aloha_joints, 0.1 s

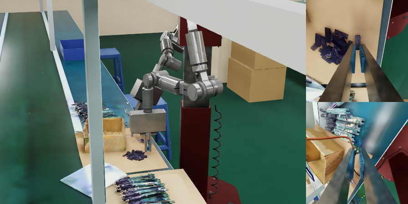R joints 124 -94 -14 75 6 -65 -19, 264 -15 62, 43 22 -87, -70 -53 -48, 8. L joints -78 -75 143 -106 0 86 23, 196 275 30, 0 0 -100, -98 -21 0, 7. Torso joints 272. Base. Camera 131 1939 845, 2 -94 -34, -100 -3 0
[-1.370, -1.301, 2.503, -1.848, 0.004, 1.507, 0.397, 0.10, 2.167, -1.641, -0.246, 1.308, 0.098, -1.126, -0.340, 0.11, 0.272, 0.000, 0.000, 0.000]

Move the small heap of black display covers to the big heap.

[-1.371, -1.304, 2.500, -1.825, 0.004, 1.488, 0.400, 0.07, 2.167, -1.641, -0.246, 1.308, 0.098, -1.126, -0.340, 0.03, 0.272, 0.000, 0.000, 0.000]
